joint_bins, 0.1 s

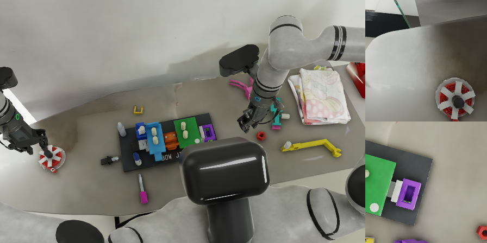R joints 73 59 -134 -104 -79 -87 230, 281 -168 132, 0 0 -100, 33 -94 0, 20. L joints -52 -41 140 74 72 80 -198, 334 394 122, 1 0 -100, 11 -99 0, 29. Camera -61 85 870, 47 -9 -88, -20 -98 0

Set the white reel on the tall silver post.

128 128 128 128 128 128 128 76 128 127 128 128 129 128 128 121
